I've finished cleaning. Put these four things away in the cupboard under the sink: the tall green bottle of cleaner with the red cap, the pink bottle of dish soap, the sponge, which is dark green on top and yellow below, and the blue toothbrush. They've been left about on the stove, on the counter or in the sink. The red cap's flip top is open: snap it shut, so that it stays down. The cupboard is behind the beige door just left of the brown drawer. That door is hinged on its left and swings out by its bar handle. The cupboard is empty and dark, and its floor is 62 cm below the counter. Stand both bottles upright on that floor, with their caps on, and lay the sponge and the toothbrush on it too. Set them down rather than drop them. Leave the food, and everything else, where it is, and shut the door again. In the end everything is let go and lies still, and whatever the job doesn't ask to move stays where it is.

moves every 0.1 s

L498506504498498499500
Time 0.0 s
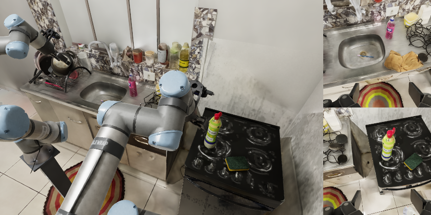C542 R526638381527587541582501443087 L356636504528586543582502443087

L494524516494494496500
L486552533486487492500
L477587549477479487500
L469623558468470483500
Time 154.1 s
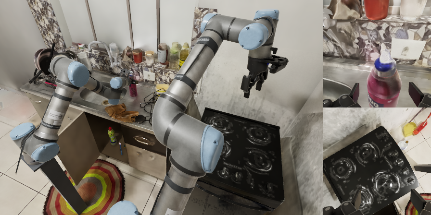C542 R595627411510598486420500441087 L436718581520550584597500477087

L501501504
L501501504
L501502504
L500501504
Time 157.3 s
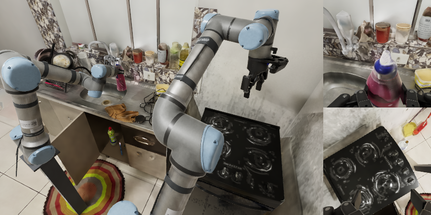C542 R595627411510598486420500441087 L423672543515550585598501482053

L497491489
L498495494
L499497496
L500498497
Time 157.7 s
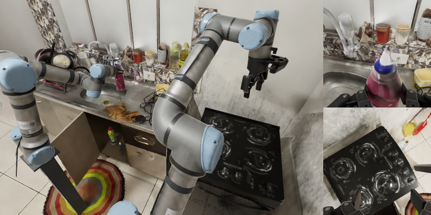C542 R595627411510598486420500441087 L422671541515550585598501482053

L500498499
hold
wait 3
L503509490499499500490
L507532460497499500490
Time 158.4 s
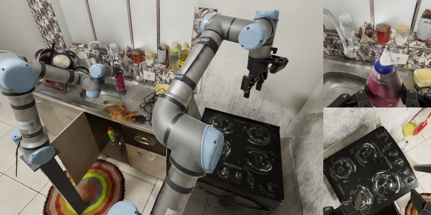C542 R595627411510598486420500441087 L422671540515550585598500482053

L509562416495499500490
L502591370494499501490
L499579386495499501490
L496558413497499501490
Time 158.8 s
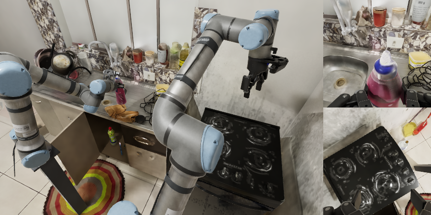C542 R595627411510598486420500441087 L424688516514554583599500483053

L481562397498500502490
L464567377500500503490
L466556394
L450555386502501503490
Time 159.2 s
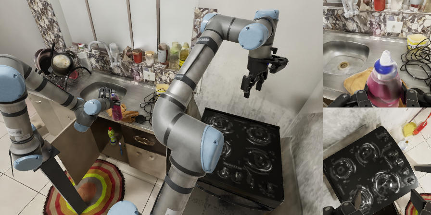C542 R595627411510598486420500441087 L419702491513555583599501483053

L443545398504501503490
L446535415504501502490
L458524441503501502490
L472513464
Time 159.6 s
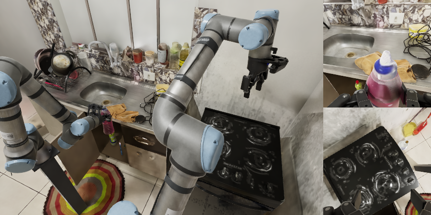C542 R595627411510598486420500441087 L407711470513553584598504483053

L484507482
L492503491
L496502496
L498501498
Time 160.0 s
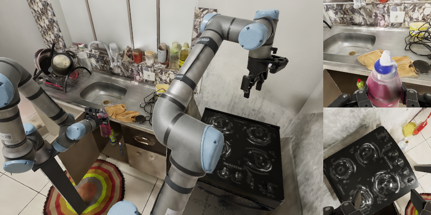C542 R595627411510598486420500441087 L404713467513552584598504482053

hold
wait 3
L502502502
L505507504
L509515508499499501490
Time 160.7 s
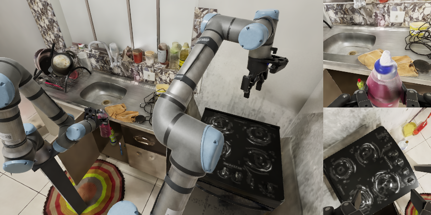C542 R595627411510598486420500441087 L404713466513552584598505482053

L514526512
L519538517498497502490
L522552521498497503490
L524566525497496504490
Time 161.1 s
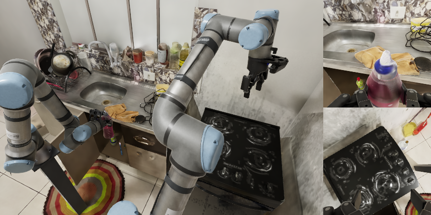C542 R595627411510598486420500441087 L408722470510554584599506484053

L523580528496495504490
L519595530496495504490
L513608531495494505490
L505620529495494505490
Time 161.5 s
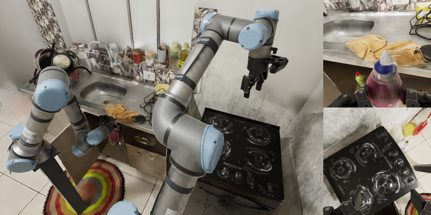C542 R595627411510598486420500441087 L413743477505557582599509488053

L495630527495494505490
L493602519496495504490
L484607515496495504490
L474612511496495504490
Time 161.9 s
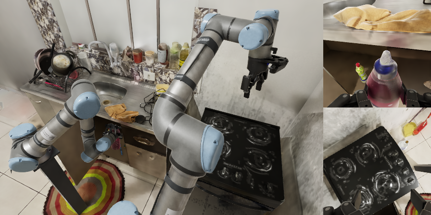C542 R595627411510598486420500441087 L412770482499560580599513492053

L463624507495494504490
L468599504496495503490
L459602499496495503490
L452602494496495503490
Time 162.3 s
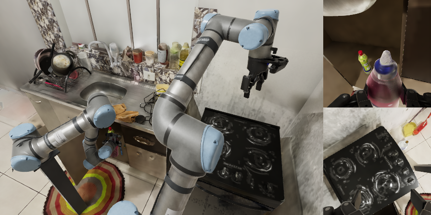C542 R595627411510598486420500441087 L404796483494562578599516495053

L442607489495495504490
L435607484495494504490
L432601480495495504490
L434590477496495503490
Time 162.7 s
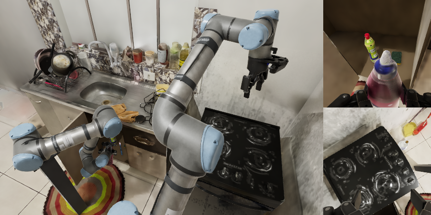C542 R595627411510598486420500441087 L389821480488565575598519499053

L440576477496496502490
L450560479497497502490
L463542484498497501490
L476527490
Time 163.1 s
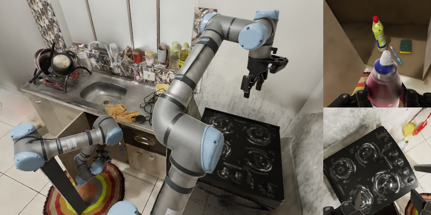C542 R595627411510598486420500441087 L377837475485567573598521501053

L486515494
L493508497
L497504499
L499502500
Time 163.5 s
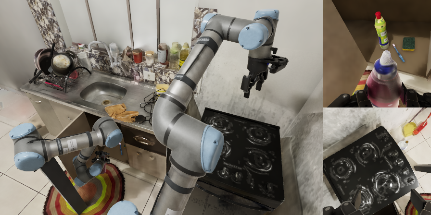C542 R595627411510598486420500441087 L374840474484567573598521502053

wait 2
L501503504
L504510512501499499490
L508521525502497497490
L512533541504494496490
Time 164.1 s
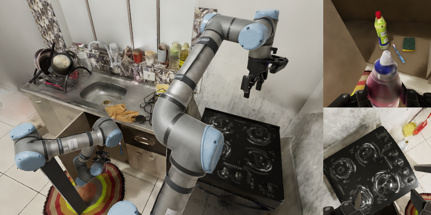C542 R595627411510598486420500441087 L375842477484566573598520504053

L514544559505492494490
L514552575507490493490
L512556590509488493490
L507556602510487492490
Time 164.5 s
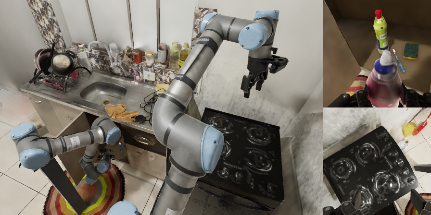C542 R595627411510598486420500441087 L378854493482563575598514513053

L500553610512486493490
L492547613512485493490
L484539612512486494490
L478531605512486495490
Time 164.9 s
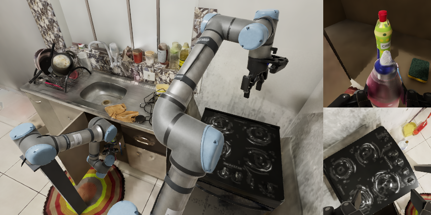C542 R595627411510598486420500441087 L378866520476557579597506525053

L475523593511488496490
L475516577509490498490
L479510557507493499490
L485505537504495499490
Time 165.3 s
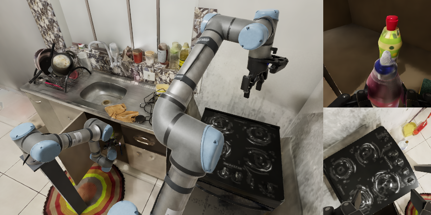C542 R595627411510598486420500441087 L372870539470551581594501534053

L491503521502497500490
L496501511
L498501505
L500500502
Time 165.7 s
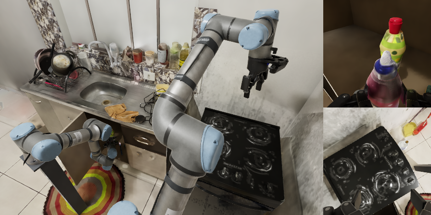C542 R595627411510598486420500441087 L370871543469550581593500536053

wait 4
L501501500
L501502500
L501502500
L500504500
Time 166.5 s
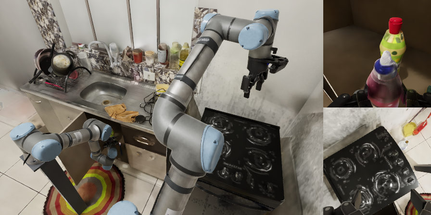C542 R595627411510598486420500441087 L370871543468550581593500536053

L500503499
L500504499
L500504499
L500504499
